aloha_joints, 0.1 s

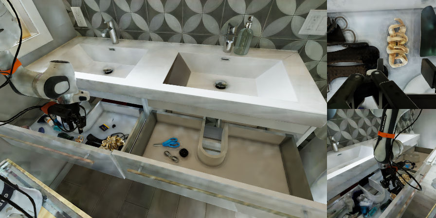R joints 15 27 8 -143 6 153 10, 330 162 -173, -32 -3 -95, -14 99 1, 54. Camera 125 -499 450, 60 37 -71, 48 -88 -6
[0.258, 0.465, 0.143, -2.502, 0.097, 2.670, 0.169, 0.62]

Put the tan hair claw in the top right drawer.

[0.265, 0.439, 0.125, -2.508, 0.072, 2.625, 0.171, 0.62]
